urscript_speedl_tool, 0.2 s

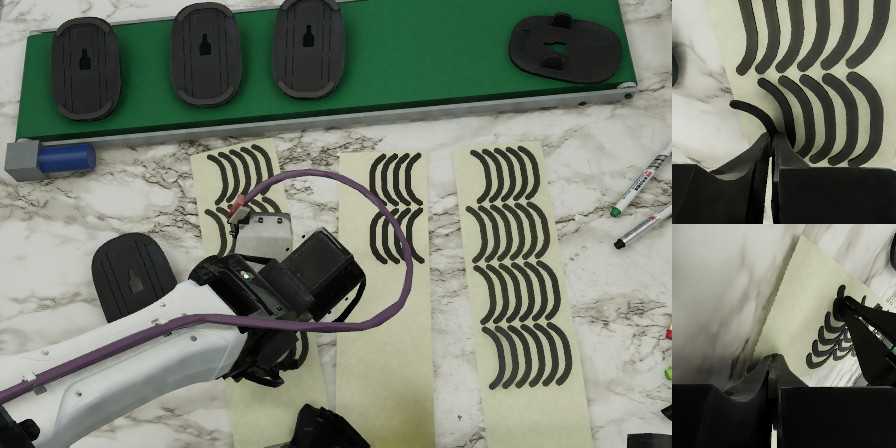R -110 838 129, -58 72 38, -52 -69 51, 0. L -175 833 203, -27 91 33, 96 27 4, 5. Camera 852, -9 92 38, 100 9 0

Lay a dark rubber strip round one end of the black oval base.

speedl(in_tool([0.000, 0.000, 0.000, 0.00, -0.01, 0.01]), a=5) # right
rq_move(255) # right
speedl(in_tool([0.022, -0.018, -0.030, 0.00, 0.00, 0.03]), a=5) # left
rq_move(255) # left
